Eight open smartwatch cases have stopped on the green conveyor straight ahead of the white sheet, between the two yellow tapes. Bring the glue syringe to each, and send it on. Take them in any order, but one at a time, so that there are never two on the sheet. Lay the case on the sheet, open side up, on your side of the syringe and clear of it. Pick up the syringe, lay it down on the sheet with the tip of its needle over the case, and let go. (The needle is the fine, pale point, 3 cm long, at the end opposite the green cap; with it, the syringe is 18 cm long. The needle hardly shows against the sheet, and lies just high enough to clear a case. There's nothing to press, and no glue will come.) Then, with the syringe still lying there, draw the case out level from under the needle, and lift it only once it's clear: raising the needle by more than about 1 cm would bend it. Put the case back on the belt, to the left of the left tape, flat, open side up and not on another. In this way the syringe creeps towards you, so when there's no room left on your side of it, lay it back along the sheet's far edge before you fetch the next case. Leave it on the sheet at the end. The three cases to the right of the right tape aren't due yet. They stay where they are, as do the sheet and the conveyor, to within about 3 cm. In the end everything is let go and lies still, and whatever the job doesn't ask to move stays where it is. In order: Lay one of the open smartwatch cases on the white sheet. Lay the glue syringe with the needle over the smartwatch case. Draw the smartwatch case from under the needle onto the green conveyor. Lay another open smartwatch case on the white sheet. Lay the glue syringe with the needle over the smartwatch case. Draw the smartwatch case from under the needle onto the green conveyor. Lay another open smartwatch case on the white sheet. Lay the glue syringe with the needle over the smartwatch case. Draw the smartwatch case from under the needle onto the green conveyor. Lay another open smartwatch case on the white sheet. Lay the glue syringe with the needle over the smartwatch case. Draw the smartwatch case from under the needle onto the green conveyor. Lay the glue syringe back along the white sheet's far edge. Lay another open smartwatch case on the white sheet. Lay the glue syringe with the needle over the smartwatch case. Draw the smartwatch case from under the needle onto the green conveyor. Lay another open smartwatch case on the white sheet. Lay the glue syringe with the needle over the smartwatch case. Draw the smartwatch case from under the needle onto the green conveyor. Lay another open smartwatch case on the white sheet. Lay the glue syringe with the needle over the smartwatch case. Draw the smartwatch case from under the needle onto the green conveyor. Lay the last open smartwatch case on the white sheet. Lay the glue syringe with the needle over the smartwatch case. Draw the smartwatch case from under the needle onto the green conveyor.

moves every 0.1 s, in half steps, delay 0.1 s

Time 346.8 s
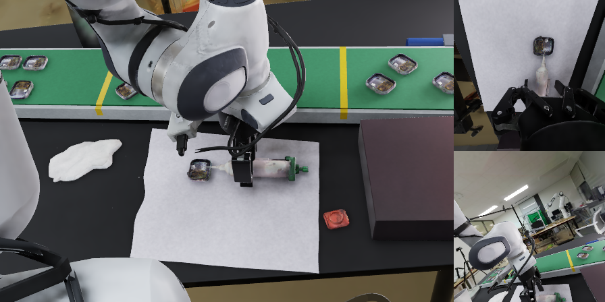C550 R487684392499600499511501599076e450529333

R442500504499502497508
R453502505
R461504505
R468504505
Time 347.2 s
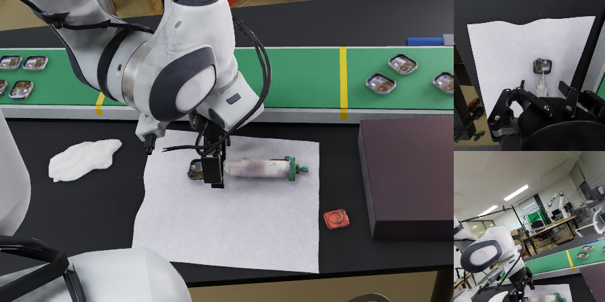C550 R477684393499600499511502599088e446528332

R472506505
R475506505
R479506506
R482506505
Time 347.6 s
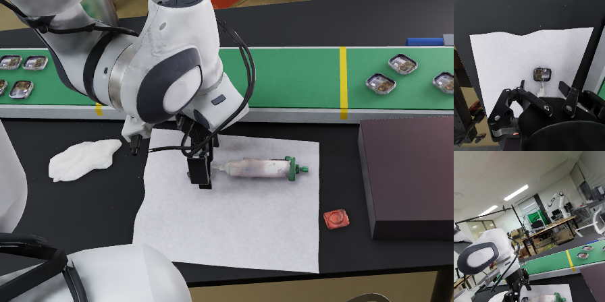C550 R472685393499600498511502599088e444528332

R482508505
R482508505
R482508505
R487508506
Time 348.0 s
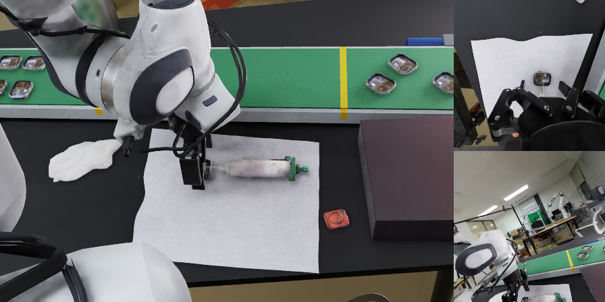C550 R469685394499600498511502599088e443528332

R494508506
R499506504
R501506506
R502506504
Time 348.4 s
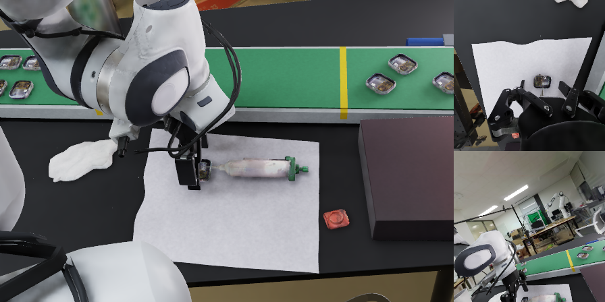C550 R468685394499600498511502599088e443529331

R502506504
R502506504
R502506504
R503506502
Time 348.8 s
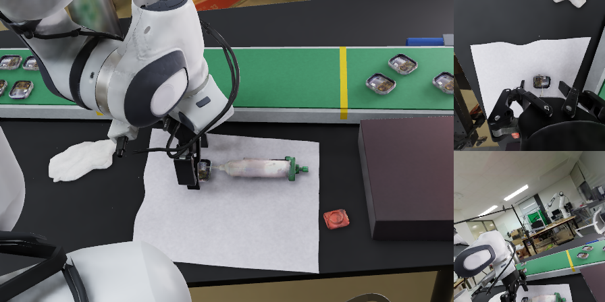C550 R467685394499600499512501599088e442529332

R504506501
R504506501
R503504502
R502502504
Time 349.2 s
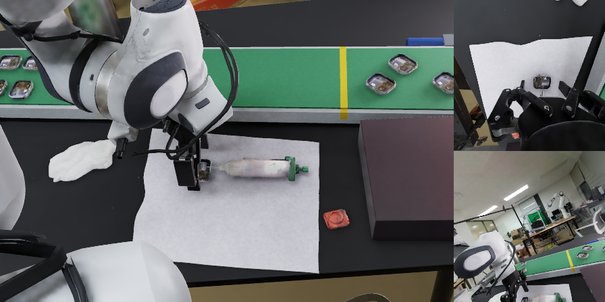C550 R468686394500600499512501599088e442529332

R502500504
R501498506
R501498506
R499498504
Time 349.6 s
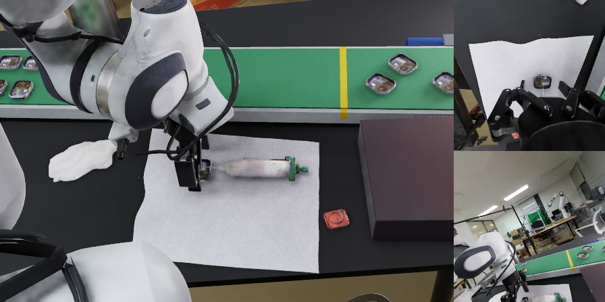C550 R468686394500600499512501599088e442529332

hold
hold
hold
hold
R499500497500500500460
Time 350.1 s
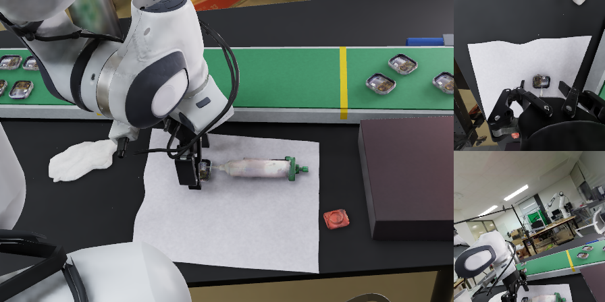C550 R468686395500600499512501599088e442529332

R499500497500500500460
R499500497500500500460
R499500497500500500460
R499500497500500500460
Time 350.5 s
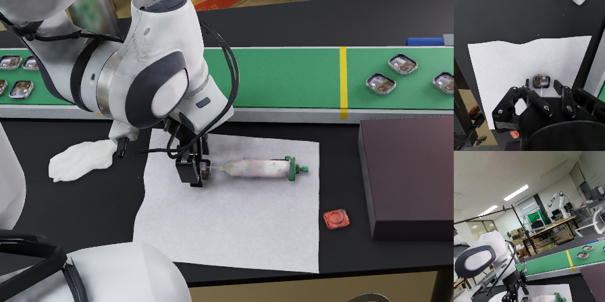C550 R468686395500600499512501599063e442529332

R499500497500500500460
R499500497500500500460
R499500497500500500460
R498500499500500500460
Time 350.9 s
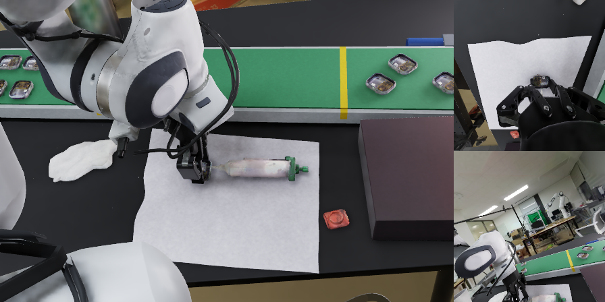C550 R468686394500600499512501599046e442529332

R498500499500500500460
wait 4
R486498500
R472494503
R451492505
R432492508
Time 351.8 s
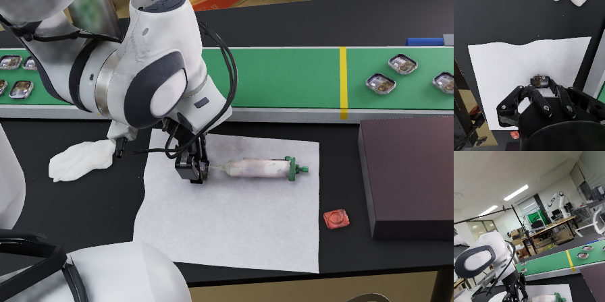C550 R467686395500600499512501599046e442529332

R421488510
R418484510
R424466516
R433446520
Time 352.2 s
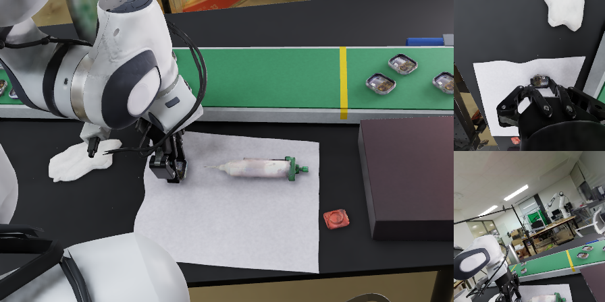C550 R456686396501600499512501599046e438529331

R441430530
R445418535
R448418545
R449422550
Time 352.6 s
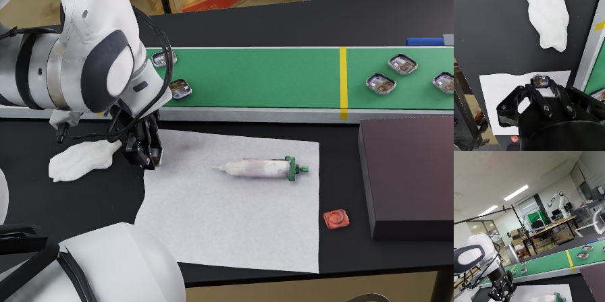C550 R446679400502600500511499599046e435526326

R449432558
R449440562
R447452568
R447462573
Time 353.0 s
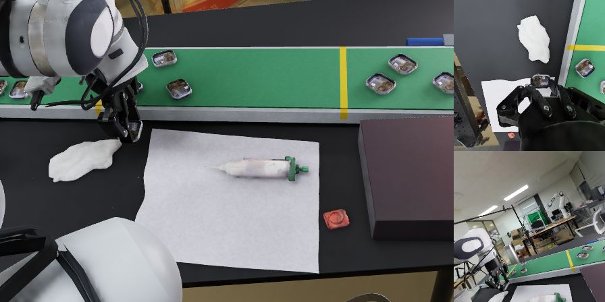C550 R437669409500600501512499599046e434525323

R447476575
R447488580
R445498581
R442504584
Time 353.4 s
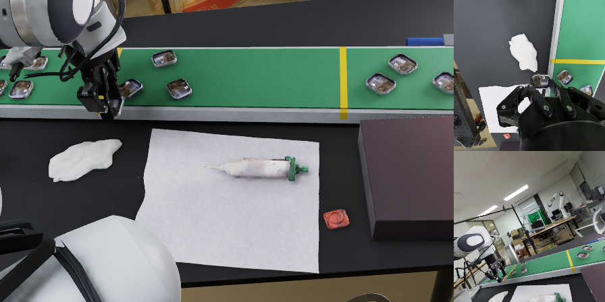C550 R430665418499600501512499599046e432527325

R440506585
R437506588
R437506588
R434504588
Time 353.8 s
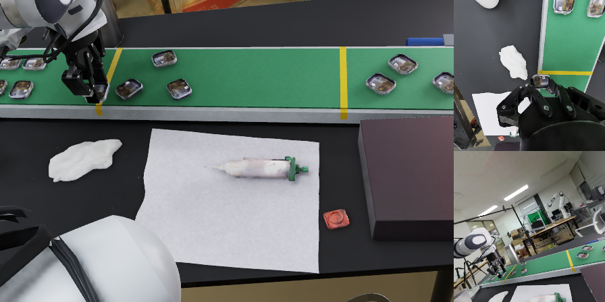C550 R422666429501600501512499599046e427532331

R434504588
R434504588
R433504590
R433506590
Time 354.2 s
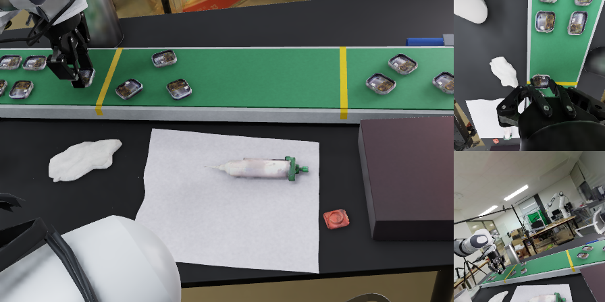C550 R414666440502600501511499599046e422539337

R432506591497502505490
R431506589497502505490
R447506568
R450510560
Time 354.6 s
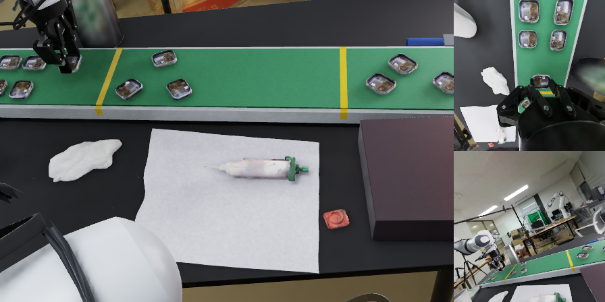C550 R406666450502600501512499599046e420547343

R454514554
R454514551
R461512541
R467518531
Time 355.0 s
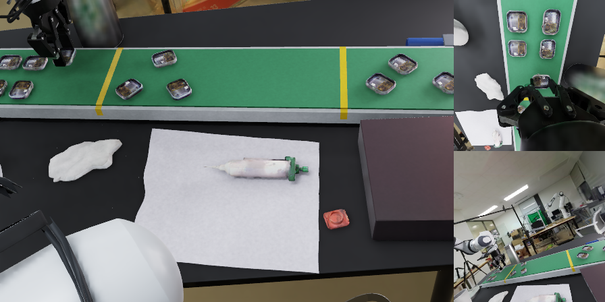C550 R401667457502600501512499599046e418554347

R472520520
R476522515495500504490
R478520512495500504490
R479518510497500505490
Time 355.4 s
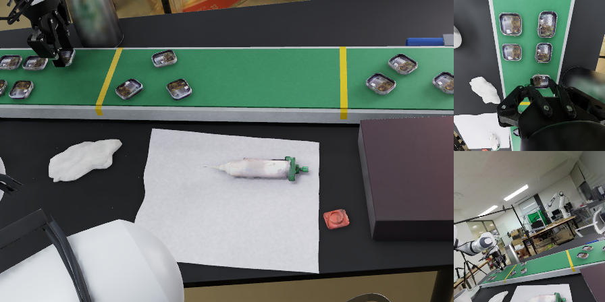C550 R400671460502600501512499599046e418559350

R478518507497500505490
R479516506497500505490
R481512504497500505490
R482506505497500505490
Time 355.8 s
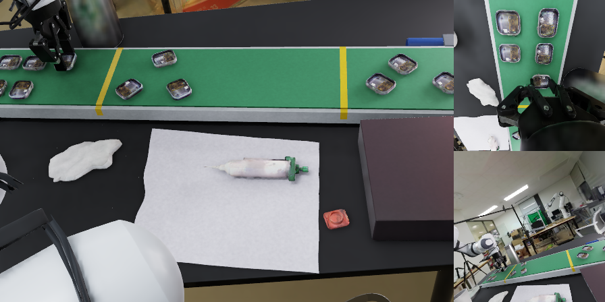C550 R399674460503600500513499599046e417562351

R482502505498500506490
R482498505498500506490
R482498505498500506490
R481498504498498506490
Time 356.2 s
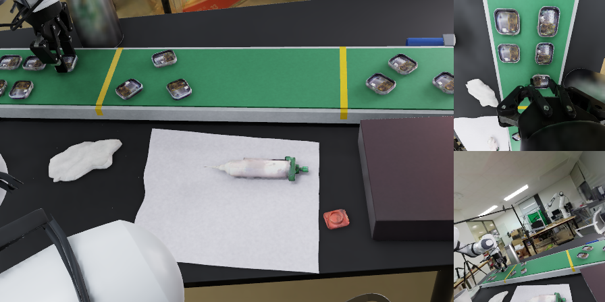C550 R399674460502600500513499599046e417562351

R483498503
R490500501
hold
hold
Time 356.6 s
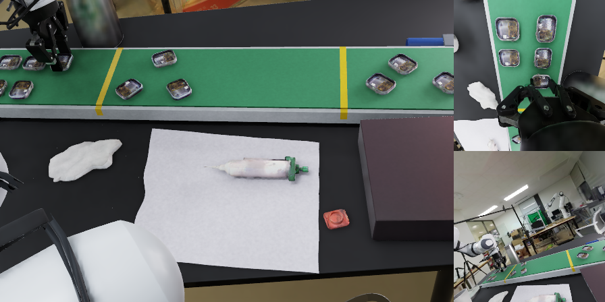C550 R397674461500600500513500599046e417563351

hold
hold
hold
hold
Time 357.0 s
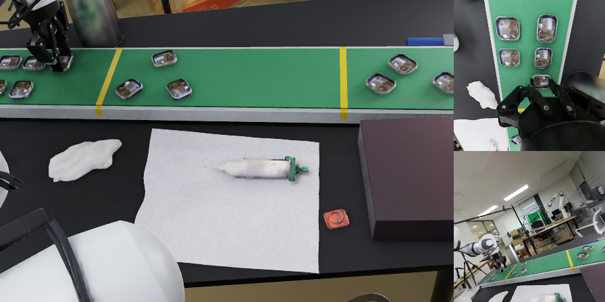C550 R397674461500600499512501599046e417563352

hold
R500498500500502500515
R500498500500502500515
R500498500500502500515
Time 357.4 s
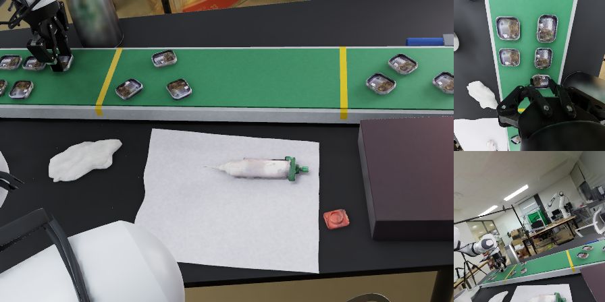C550 R397674461500600499512501599048e417563352

R501500498500502500510
hold
hold
hold
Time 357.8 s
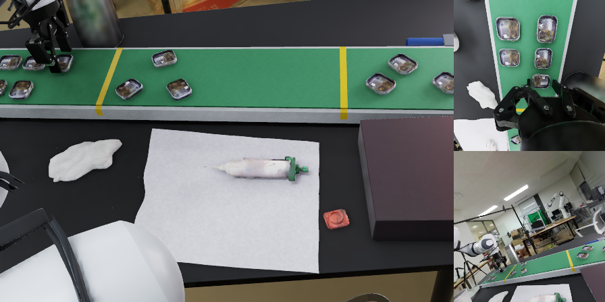C550 R397674461500600499512501599061e417563352

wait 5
R501484498
R501466498
R514450493500498500500
R528436487498496499500
R553446475498486499500
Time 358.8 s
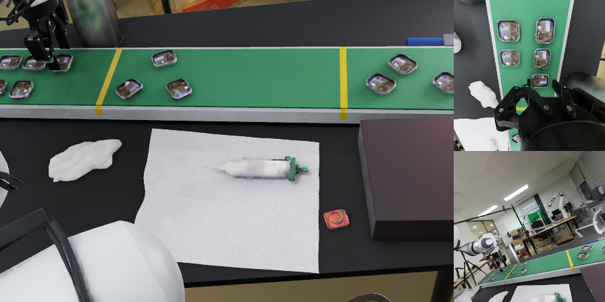C550 R397670462499600500513500599061e418561351

R573462462499478497500
R591478450499472497507
R599488446501470496507
R601490447502468497508
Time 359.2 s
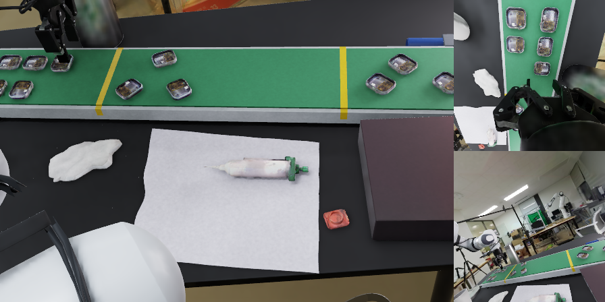C550 R406667458499600498506502600065e421556349

R599490449504468498500
R597490449504466498506
R597488449507466497500
R594488450507466497506
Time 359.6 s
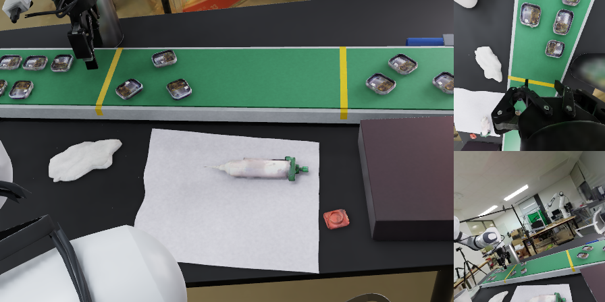C550 R420667452499600497494503600072e426549347

R592488449507468497500
R591488450506468499505
R591488450506468499500
R592488453507466497505
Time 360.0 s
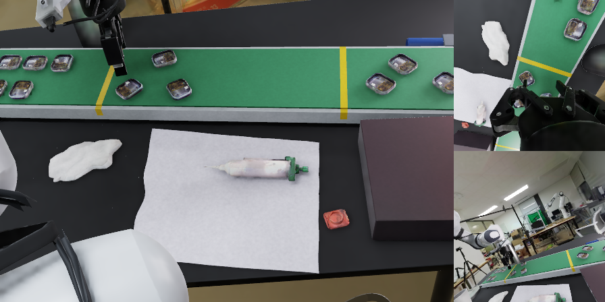C550 R433667446499600497482503598078e431543344

R592488453507466497500
R589490454507464497506
R583490455506464499500
R561490466506470499500
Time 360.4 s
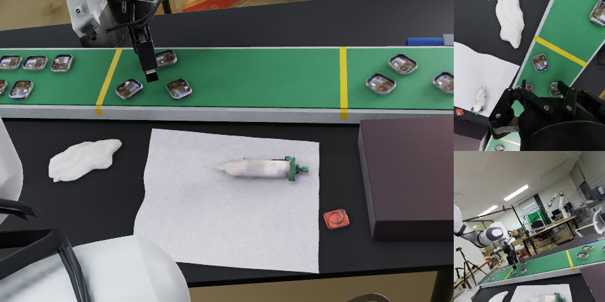C550 R446667441499600497469503595084e436539342

R551500471507476497500
R542510477507480497500
R537516481505482496500
R529514486505484496500
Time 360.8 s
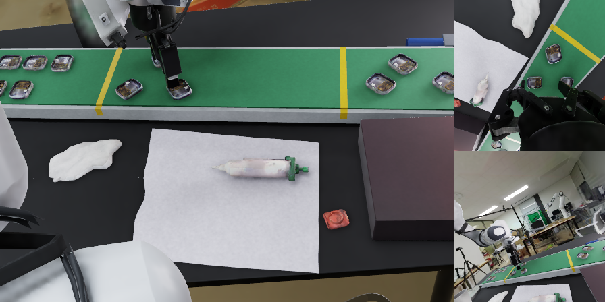C550 R454668436498600497461502592086e439537340

R522514493505488496500
R516516498508490496500
R513518502508490496500
R512520503506490494500
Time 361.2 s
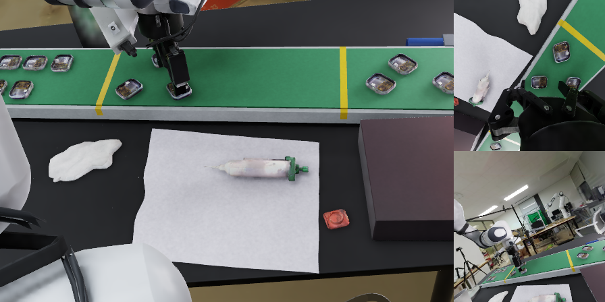C550 R456671434498600497459502591086e440537341

R514522504505492496500
R514522507505492496500
R514524507507492497500
R513518509507492497500
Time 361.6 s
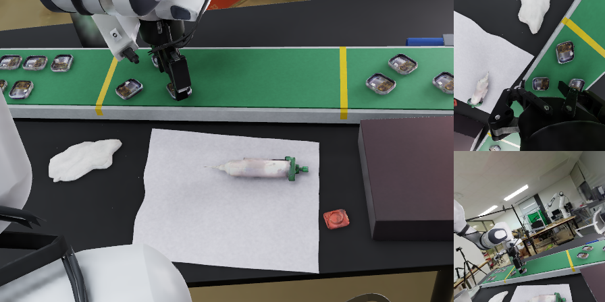C550 R457673434499600497458503591086e441537342

R512512508507494497500
R509508508507494497500
R508504510507494497500
R508504510507494497500
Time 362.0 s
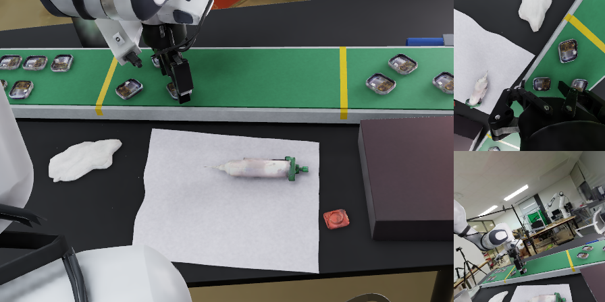C550 R457674433499600497458503591086e441538342

R506504509507494497500
R507504504504494498500
R506504502
R504502501
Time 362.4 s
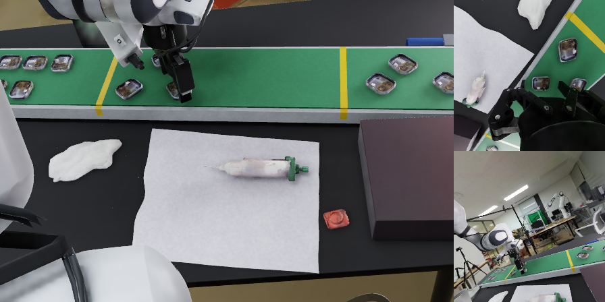C550 R458675434500600499456501590086e441538342

hold
hold
hold
hold
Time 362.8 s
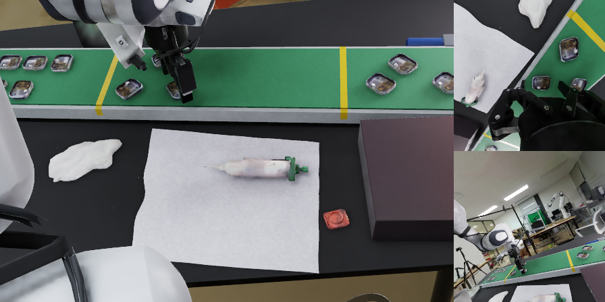C550 R458675435500600499455500589086e441538342

R500498500500500500460
R502498501500500500460
R502498501500500500460
R500498500500500500460
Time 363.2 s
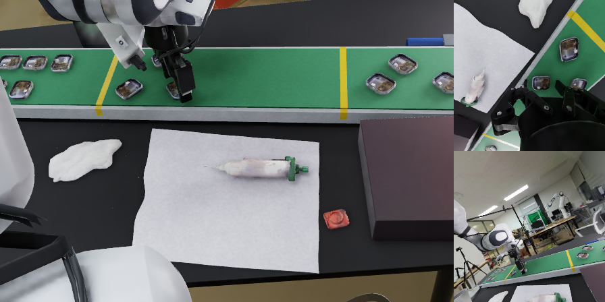C550 R458675435500600499455501589070e441538342

R500498500500500500460
R500498500500500500460
R500498500500500500460
R500498500500500500460
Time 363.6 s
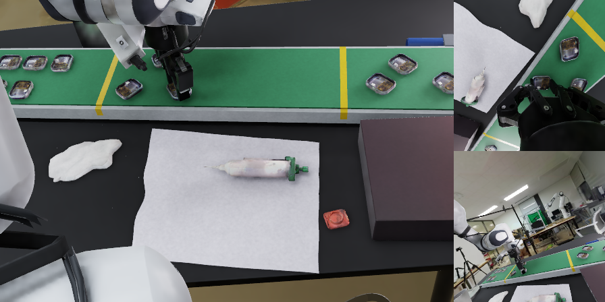C550 R458675435500600499455501589046e441538342

R500498500500500500460
R500498500500500500460
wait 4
R500476500
R498454499
R499442483500506500490
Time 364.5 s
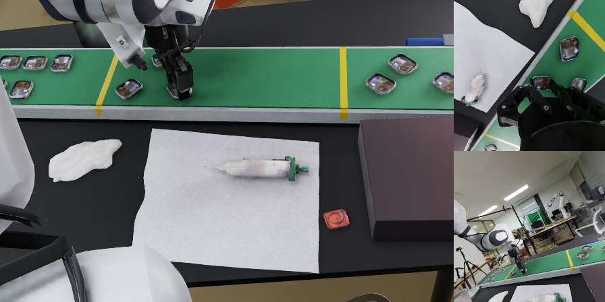C550 R458674435500600500454500589046e441538342

R503438463497510501490
R506456430494520501490
R509474405494528501490
R507492389494534501490
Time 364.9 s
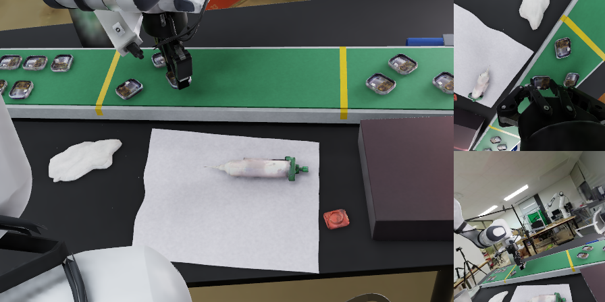C550 R460667432500600501459499591046e442533337

R505500385496534499490
R505502388498534499490
R506502391500534500490
R507500392501536498490
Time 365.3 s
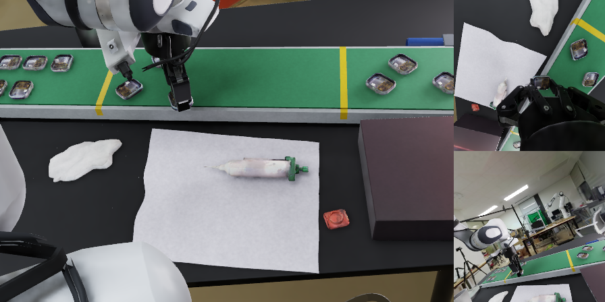C550 R461668419500600499472501596046e443528331

R507498392501536498490
R506498394501536498490
R506498394502534501490
R505500395502538501490
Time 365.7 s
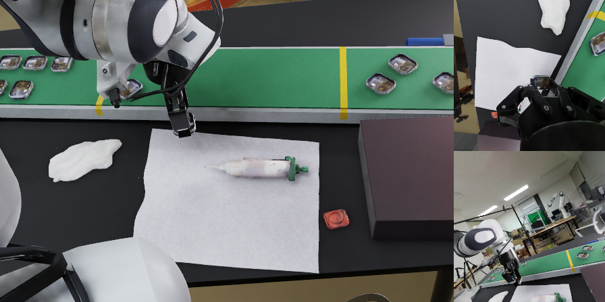C550 R463670405501600499487502599046e444523324

R506504398502542501490
R506514408502538501490
R504524416502532501490
R502538436502522501490
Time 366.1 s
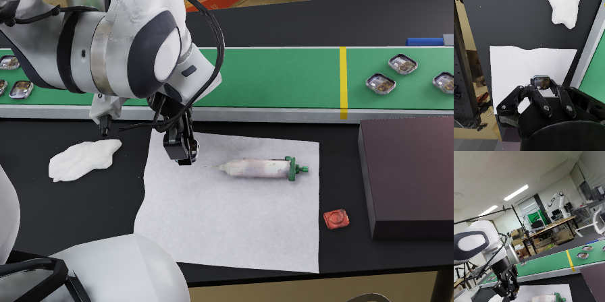C550 R464672392501600498503502600046e446520318

R501546455502516501490
R500546471502512501490
R501540484502506501490
R508540491
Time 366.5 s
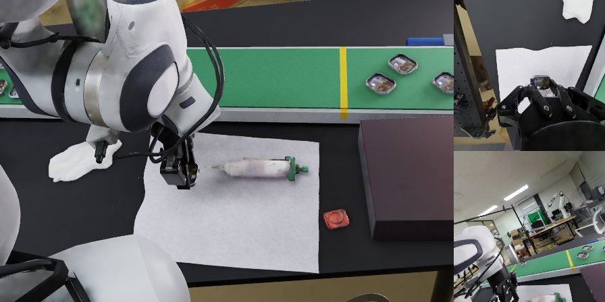C550 R464677384500600499510501599046e446521319

R509536497
R510532499
R509530501
R509528504
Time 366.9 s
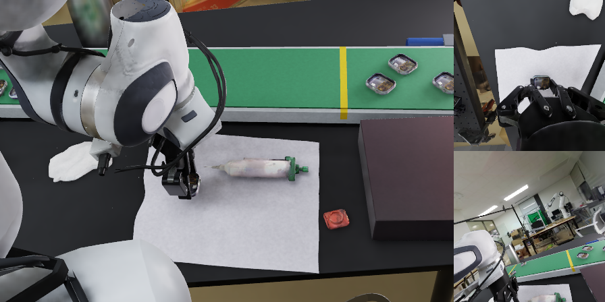C550 R464681383500600499510501599046e445522322

R508528506
R509528508
R508524510
R508518510
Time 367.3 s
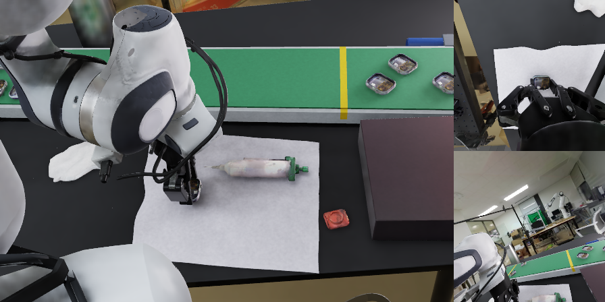C550 R464684382500600499510501599046e445524325

R508514510
R508510510
R509508508
R509508508
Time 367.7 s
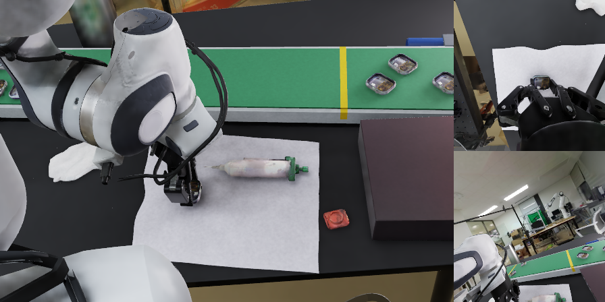C550 R464685383500600499510501599046e445525326

R507508507
R506506506
R502504504
hold
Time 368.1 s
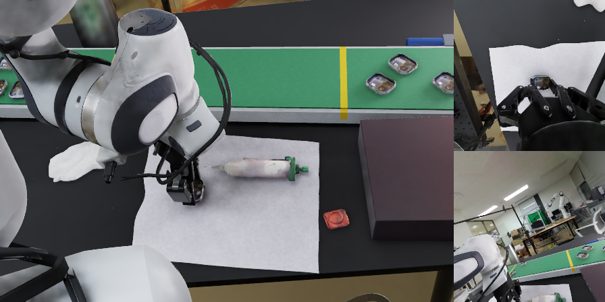C550 R465686384500600499511501599046e444525327

hold
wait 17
R501500496
R501500496
R501500496500502500515
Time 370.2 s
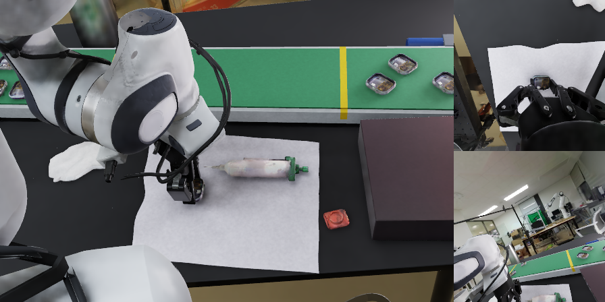C550 R465686384500600499511501599046e444526328

R501500498500502500515
R501500498500502500515
R500500500500502500510
hold
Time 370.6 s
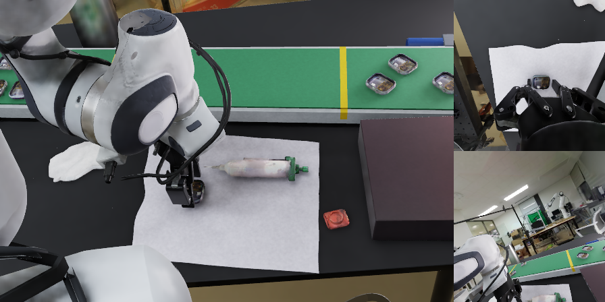C550 R465686384500600499512501599060e444526327

hold
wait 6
R500484500
R500468500
R512446503
